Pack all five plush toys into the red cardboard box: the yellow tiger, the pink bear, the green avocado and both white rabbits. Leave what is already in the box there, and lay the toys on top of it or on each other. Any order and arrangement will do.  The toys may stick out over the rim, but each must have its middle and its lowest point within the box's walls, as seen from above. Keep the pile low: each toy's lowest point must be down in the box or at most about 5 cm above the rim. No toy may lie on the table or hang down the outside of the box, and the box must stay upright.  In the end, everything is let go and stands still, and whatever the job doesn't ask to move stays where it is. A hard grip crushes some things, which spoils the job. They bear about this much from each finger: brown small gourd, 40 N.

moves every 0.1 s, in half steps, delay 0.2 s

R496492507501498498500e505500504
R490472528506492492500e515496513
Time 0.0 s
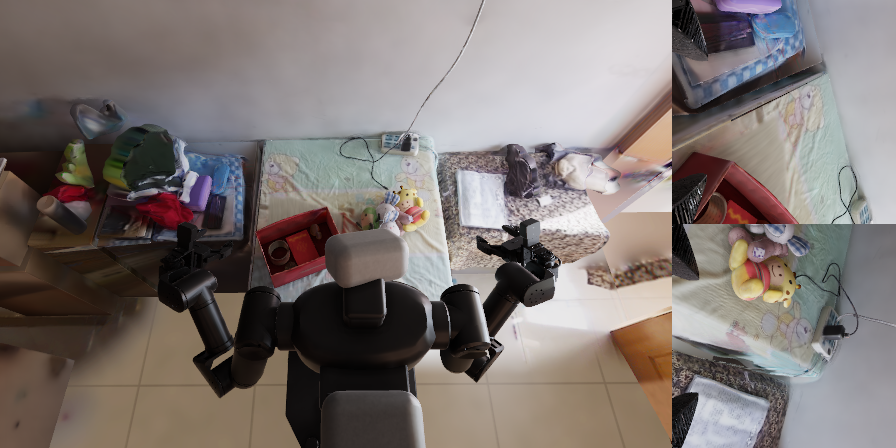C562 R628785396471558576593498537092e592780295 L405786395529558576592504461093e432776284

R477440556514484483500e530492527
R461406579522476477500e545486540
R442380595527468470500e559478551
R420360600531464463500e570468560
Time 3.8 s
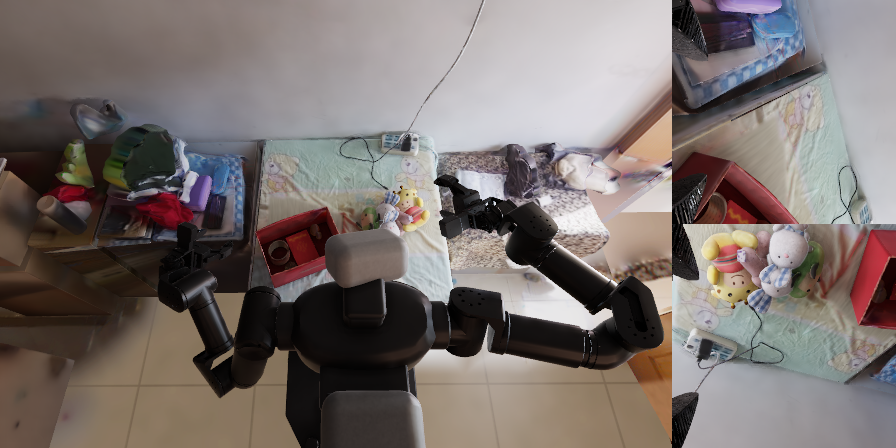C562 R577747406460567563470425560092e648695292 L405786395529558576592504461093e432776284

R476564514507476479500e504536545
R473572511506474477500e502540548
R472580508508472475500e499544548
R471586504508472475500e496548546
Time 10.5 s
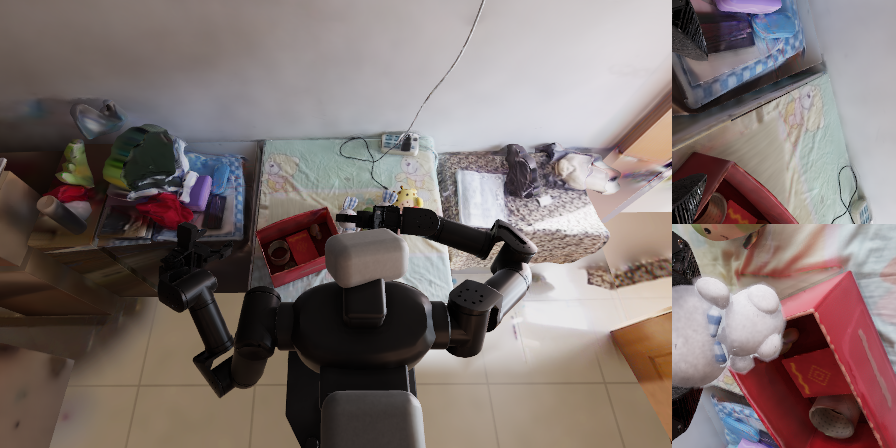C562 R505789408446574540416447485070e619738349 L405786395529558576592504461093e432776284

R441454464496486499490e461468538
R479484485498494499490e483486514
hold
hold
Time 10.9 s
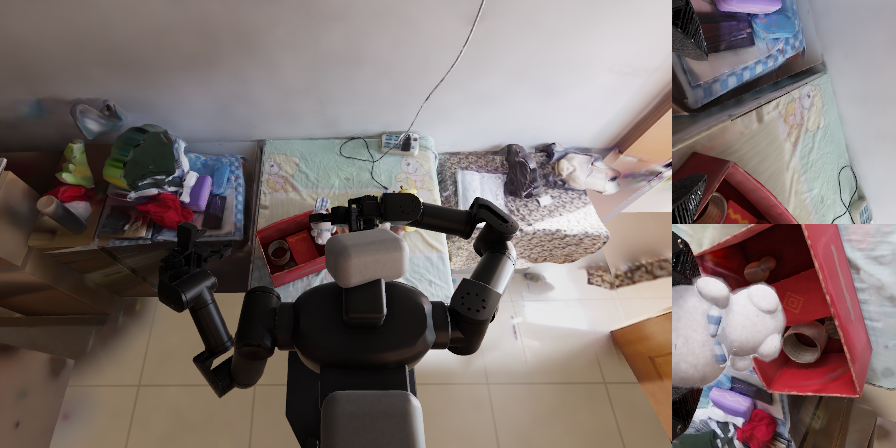C562 R487776399441575528420445479070e608731361 L405786395529558576592504461093e432776284

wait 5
R490508502499500502490e492504504
R461534504493500505490e468514510
R425570500489498507490e440530516
R400602490486494507490e416542516
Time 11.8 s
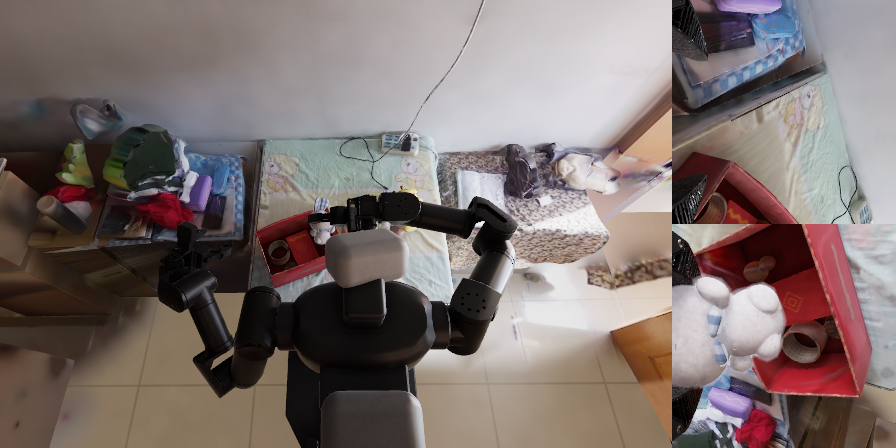C562 R485777399440575528420444479070e606732362 L405786395529558576592504461093e432776284

R387622479487494510490e402546512
R385630470488494508490e395546504
R393626460492492504490e393542497
R407606459497492503490e404534491
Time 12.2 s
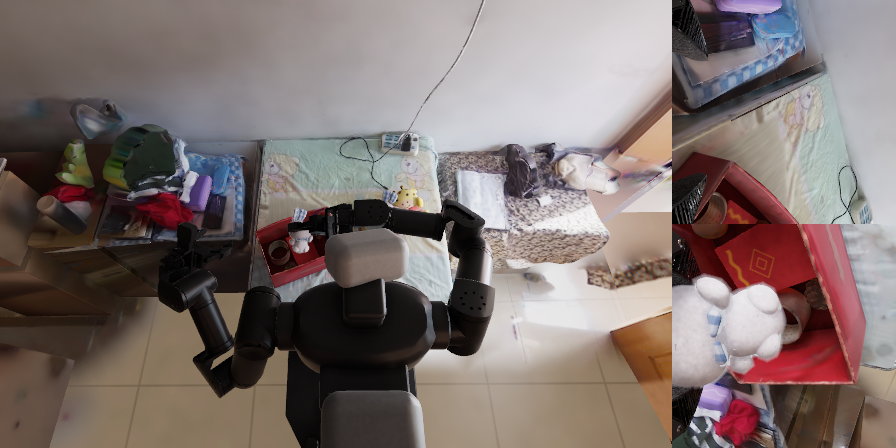C562 R463797398434572520425437481070e589739365 L405786395529558576592504461093e432776284

R430582465500492503490e426526488
R459550477e454516490
R485520490e483506496
R495504496
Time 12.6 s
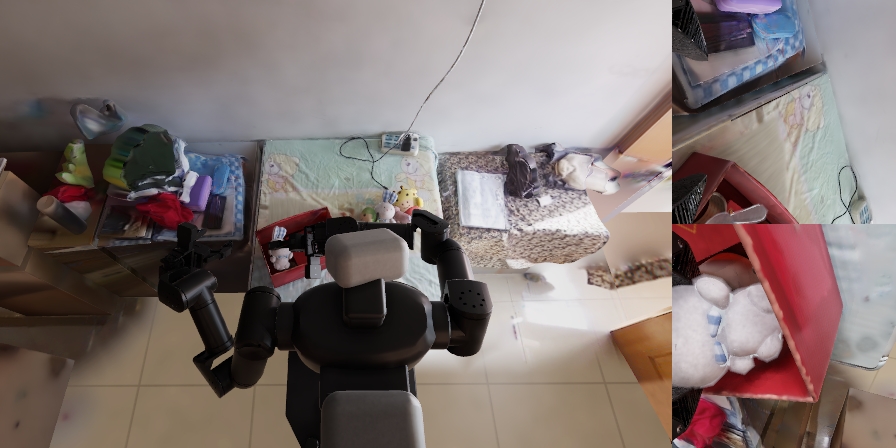C562 R446816391431571515428434478070e572745364 L405786395529558576592504461093e432776284

hold
hold
hold
R498500499499500502523
R498500499499500502523
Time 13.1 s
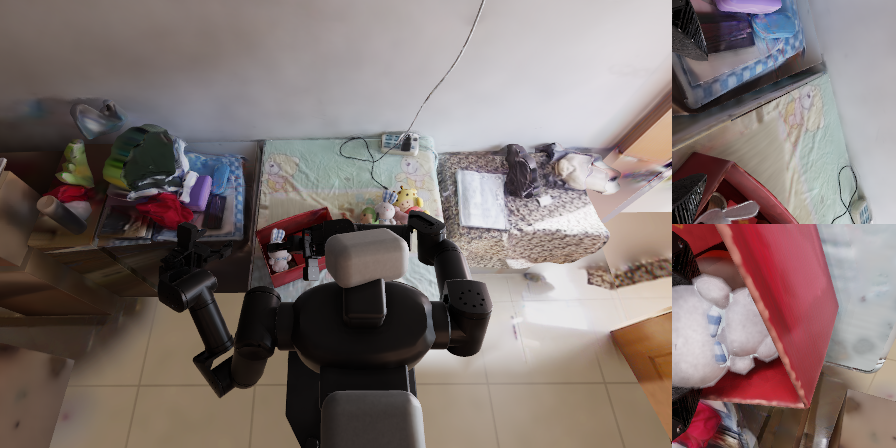C562 R445817390431571514428435478070e570746363 L405786395529558576592504461093e432776284

R498500499500500500520
R498498499500500500510
hold
hold
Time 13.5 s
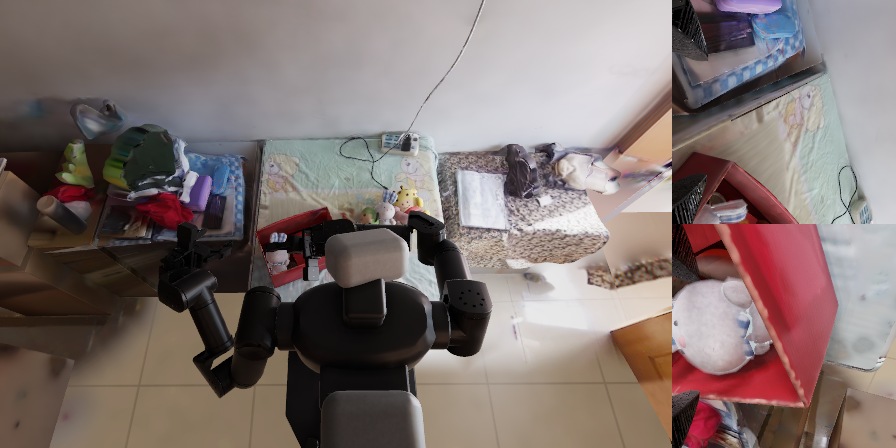C562 R445817390431571514428434478090e570746363 L405786395529558576592504461093e432776284

hold
hold
hold
R508494499e510498500
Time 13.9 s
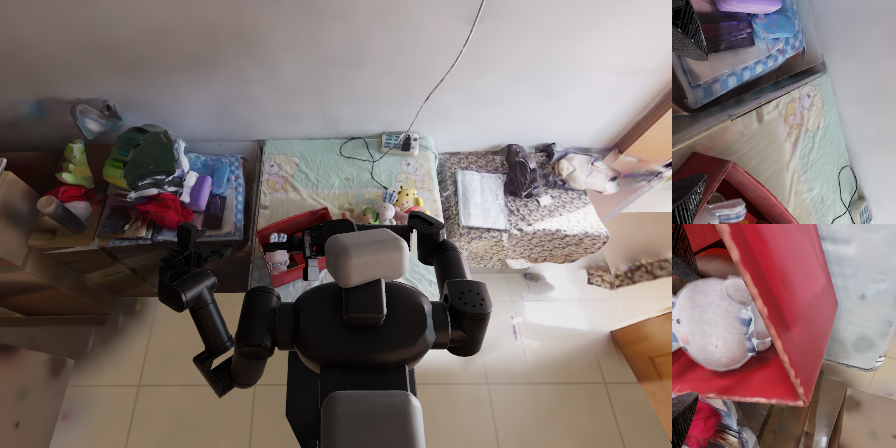C562 R445817390431571514428434478092e570746363 L405786395529558576592504461093e432776284

R525476498497500500500e532496503
R549452497496500502500e561492504
R566428495e584488502
R579414490e595482498
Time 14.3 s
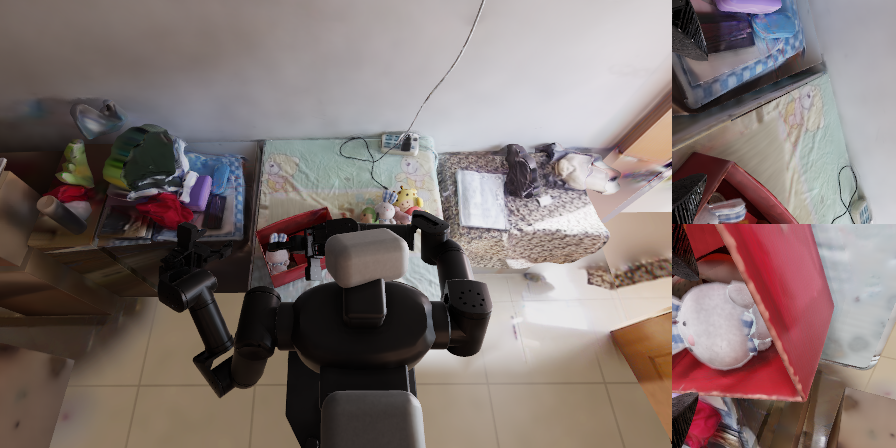C562 R448814389431571513428434479092e575746363 L405786395529558576592504461093e432776284

R581408484e596478491
R578412481e588478487
R565428481504498501500e571480486
R541454488e545486490
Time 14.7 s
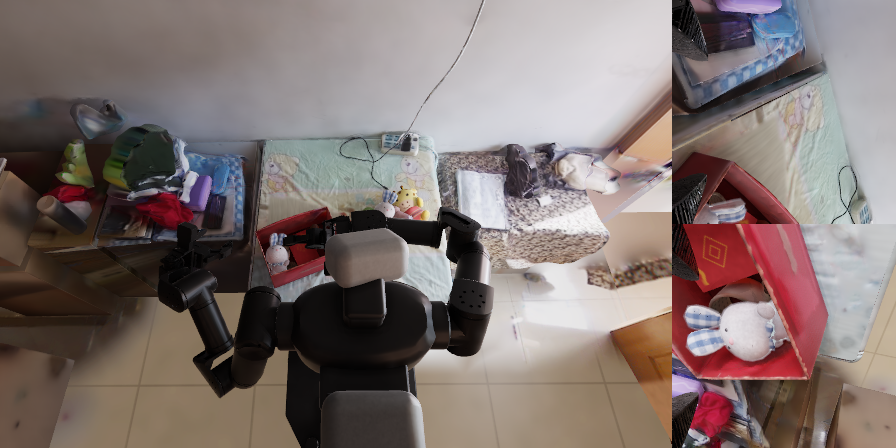C562 R465798387431571513428434480092e592742362 L405786395529558576592504461093e432776284

R516482493e517494496
R503496497
hold
hold
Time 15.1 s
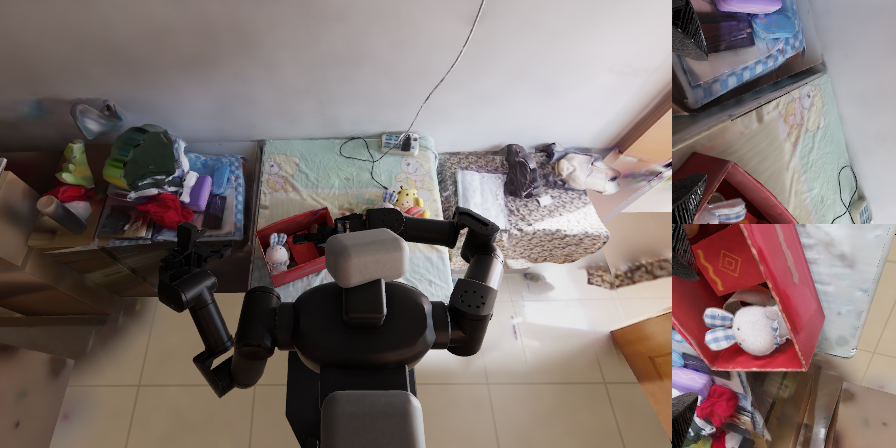C562 R472790385430570514428434478092e601740361 L405786395529558576592504461093e432776284

hold
R512508517501506496500e501500498
R546528564503522484500e508500496
R598552620504540470500e515502492
R651566653502556460500e521504487
R694568655500568456500e526504485
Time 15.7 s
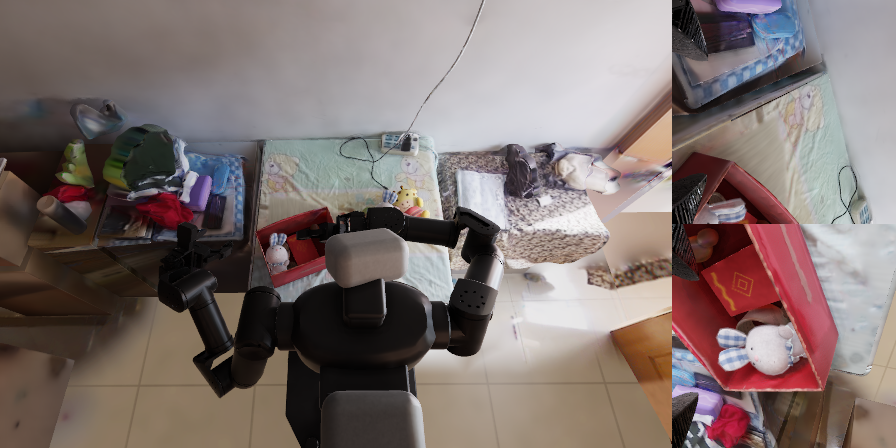C562 R479794393439576522421440486092e602740360 L405786395529558576592504461093e432776284

R720562633497572453500e526504485
R726552597491568454500e523502485
R706536562491560461500e521502487
R664522534491550470500e517502488
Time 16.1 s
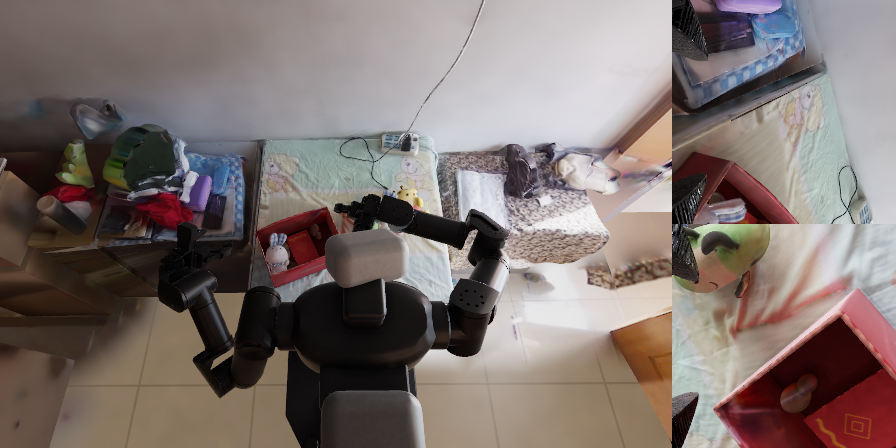C562 R520807422484590540409471529092e607741357 L405786395529558576592504461093e432776284

R599512515494530482500e509502492
R537504505498510496500e505500497
R510500503
R502500501
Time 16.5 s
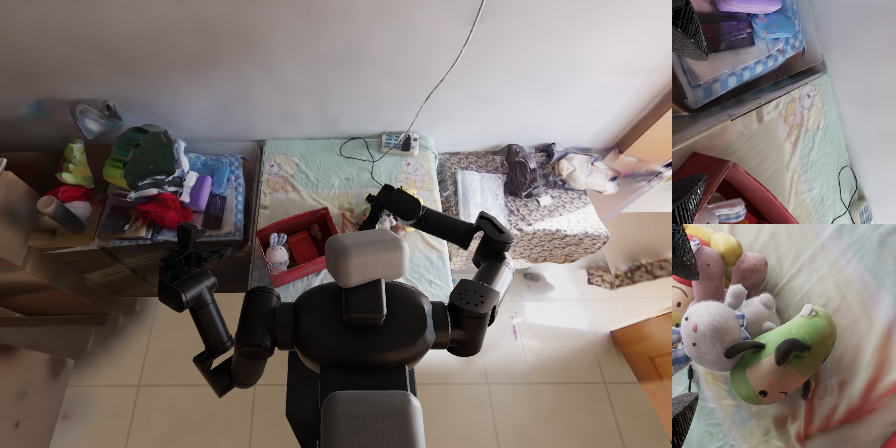C562 R548811429512593536418489556092e610741356 L405786395529558576592504461093e432776284

hold
hold
R499510507498500493500
R497520513495500488500
R494524516493498486500
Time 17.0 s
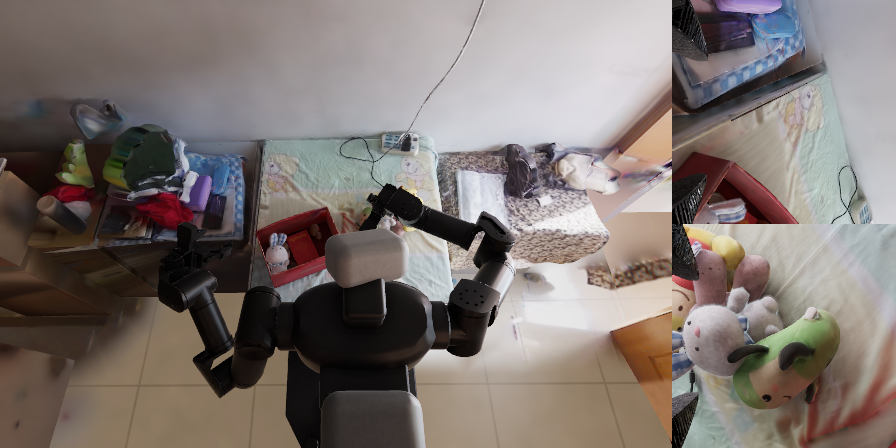C562 R549812429513593535418490556092e609741356 L405786395529558576592504461093e432776284

R499520514495498488500
R504522511498500493500
R505526509
R508528509
